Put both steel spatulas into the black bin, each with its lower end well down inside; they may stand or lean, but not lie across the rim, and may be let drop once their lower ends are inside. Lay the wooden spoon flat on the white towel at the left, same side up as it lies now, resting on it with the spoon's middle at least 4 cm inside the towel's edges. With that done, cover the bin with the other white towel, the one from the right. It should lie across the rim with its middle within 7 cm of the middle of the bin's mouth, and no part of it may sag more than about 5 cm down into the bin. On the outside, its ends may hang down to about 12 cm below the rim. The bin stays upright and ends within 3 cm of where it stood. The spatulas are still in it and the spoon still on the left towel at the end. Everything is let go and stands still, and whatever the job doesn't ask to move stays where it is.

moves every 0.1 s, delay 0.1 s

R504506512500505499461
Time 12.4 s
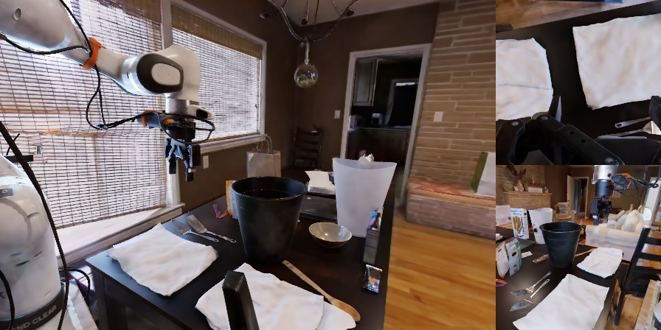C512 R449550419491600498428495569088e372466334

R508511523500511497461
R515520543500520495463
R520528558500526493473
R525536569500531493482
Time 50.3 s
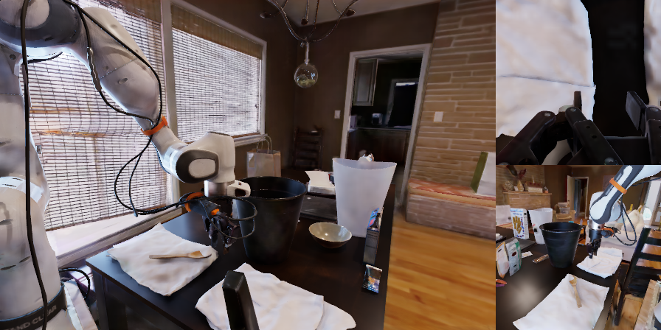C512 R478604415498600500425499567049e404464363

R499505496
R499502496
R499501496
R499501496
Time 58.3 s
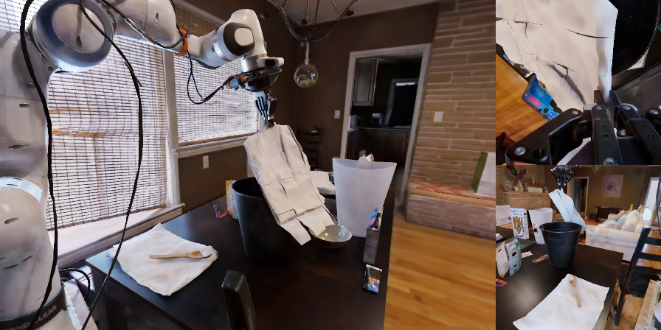C512 R515516468526596510462500593009e414470376

R479535580502500498491
R480541576503500498491
R479545573504500498491
R483543562504500498491
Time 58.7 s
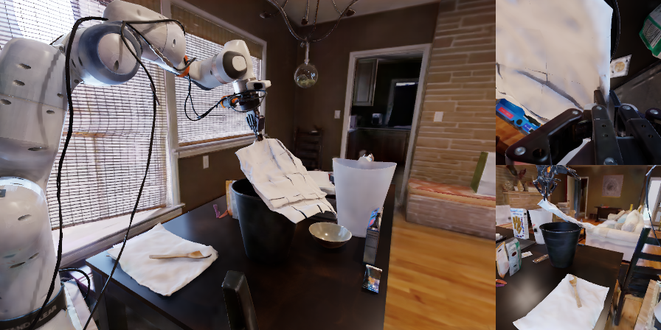C512 R509530487526596509463501593009e418475385

R486541551504499498491
R491536538503499498491
R494533529503500498491
R496532520503500499491
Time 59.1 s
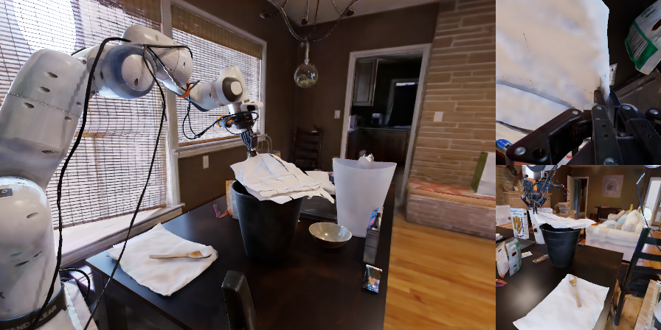C512 R504549501527596509463501593009e422481393

R497534515504500499491
R497529510504500499491
R497523507503500498491
R497509505503500498491
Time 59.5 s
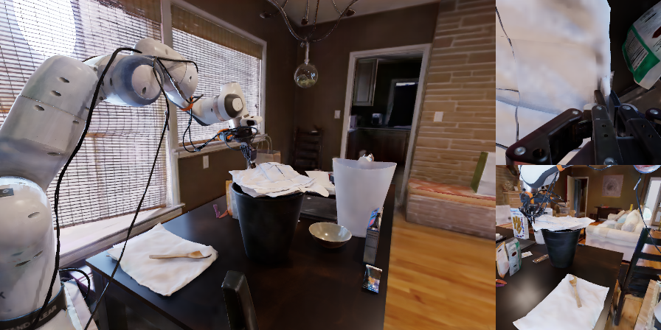C512 R504561504526596510463500593009e423484396

R497499504502500498491
R497491504503500498491
R497488504503500498491
R497488503503500498491
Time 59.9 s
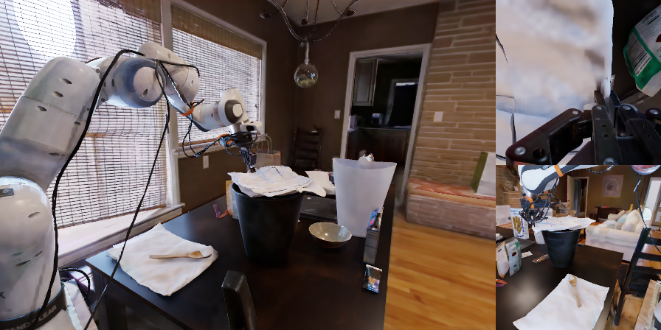C512 R504565505526596510463500593009e424485396

R497489503
R497490501
R497491499
R498493498
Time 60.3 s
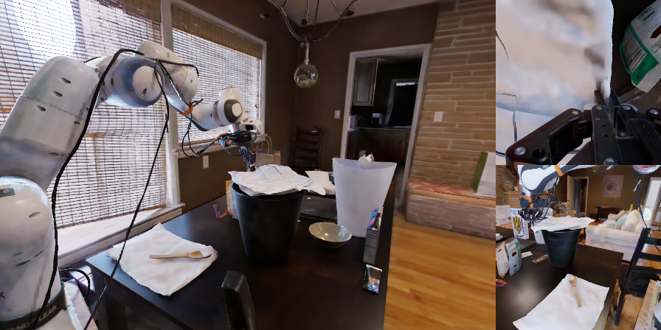C512 R503563506528595512463499593009e423484396

R499496497
R500499498
hold
hold
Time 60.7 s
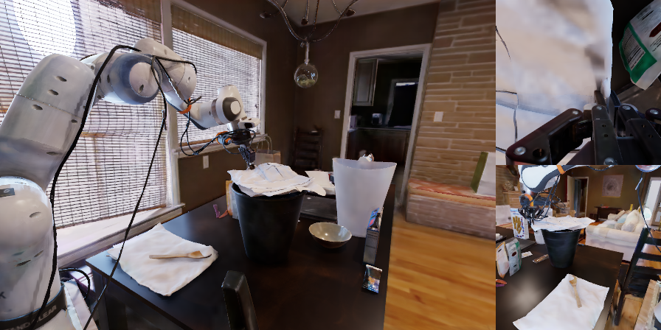C512 R503562505528595513463499593009e422483395

hold
hold
hold
hold
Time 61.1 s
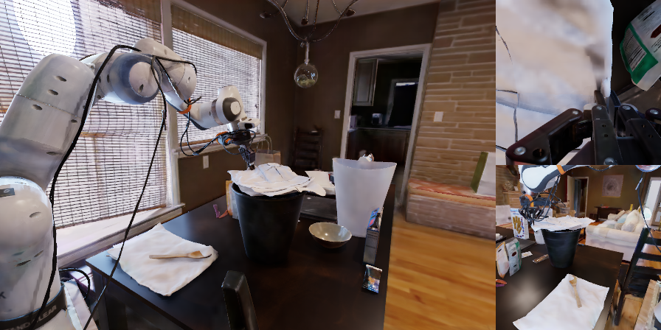C512 R503562505528595512463499593009e422483395

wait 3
R500500502500499501540
R500499502500499501540
R500498502500499501538
R500498502500499501529
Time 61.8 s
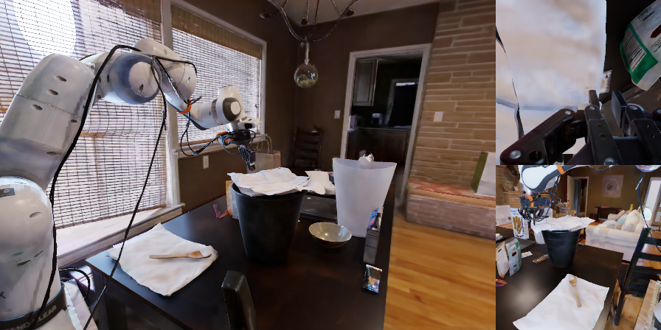C512 R503562505528595512463499593029e422483395

R500497501500499501520
R500497501500499501512
R497484502
R493471502
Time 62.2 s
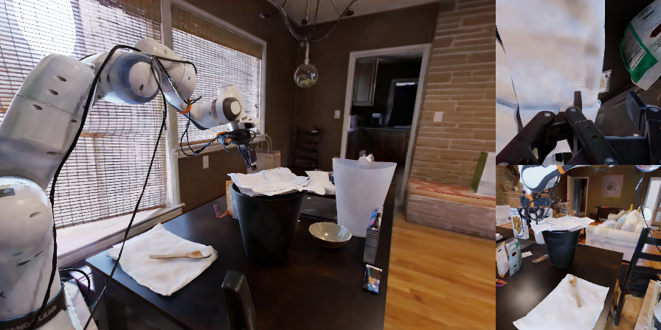C512 R503561505528595513463499593049e422482395

R477452497
R459438489
R442439480498499502500
R431444471497500502500
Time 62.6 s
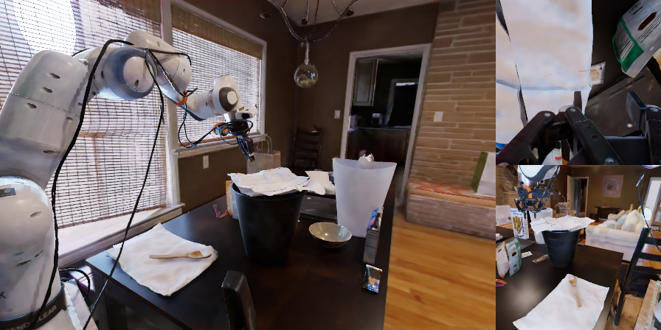C512 R497546506530594515462497592049e418478391

R437462468497500502500
R446477468497501503500
R465492473497501503500
R480501479497502503500
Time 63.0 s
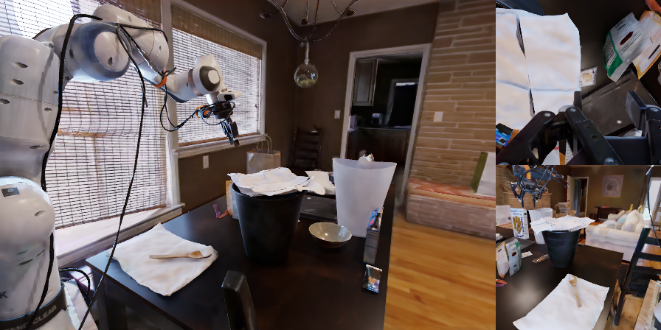C512 R482534501530594515461498592049e409471384

R488505485498502503500
R492506489498501503500
R493505491498501503500
R493503491
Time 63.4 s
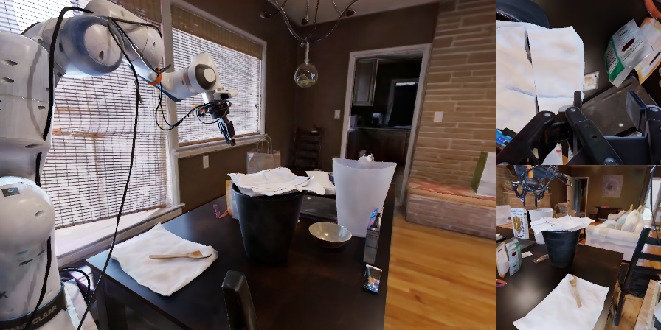C512 R481535499529595514462498592049e408470382

R494502492
R496500494
R497499496
R498499498
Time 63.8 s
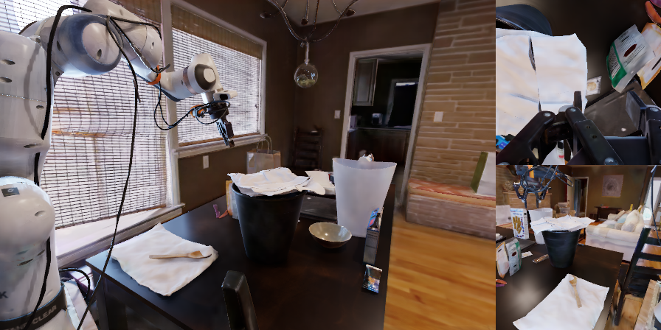C512 R479535497528595512463499593049e407470382

hold
hold
hold
hold
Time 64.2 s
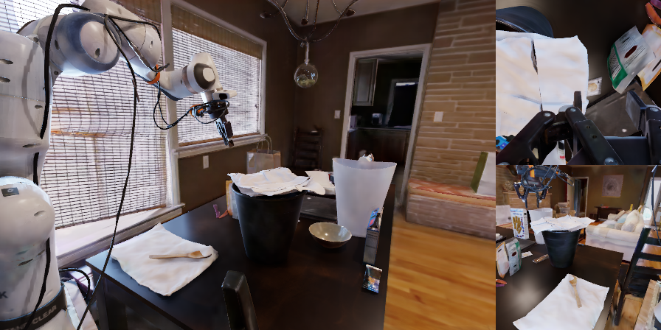C512 R479535497527595512463499593049e407469381

R501501502
R501500502
R501500502
R501500502
